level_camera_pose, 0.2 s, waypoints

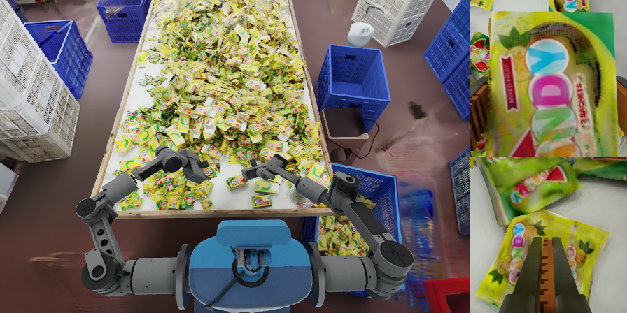R 88 1213 696, -18 81 56, 95 1 31, 0. L -133 1076 597, 47 87 18, 35 0 -94, 55. Camera 1238, 0 84 54, 100 0 0
R522803424482581556595501531000 L467769399547587518535500406055

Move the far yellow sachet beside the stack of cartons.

R525804425483581556596500530000 L467769399547587518535500406052
